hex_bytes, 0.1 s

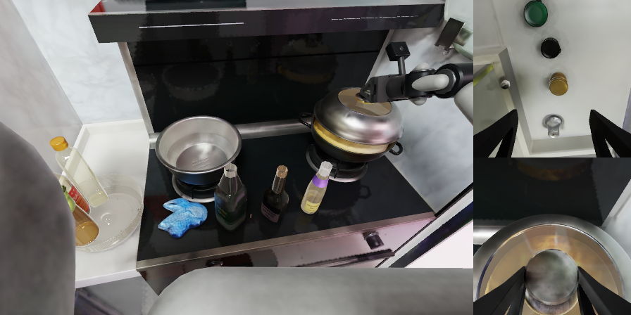R 396 347 616, -15 56 81, 98 1 18, 44. L -505 484 74, 1 100 -1, 9 -1 -100, 63. Base. Camera 637, 1 72 70, 100 -2 0

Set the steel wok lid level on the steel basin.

8158007F97FA80A7FCFFF80080080080080080049C800800800
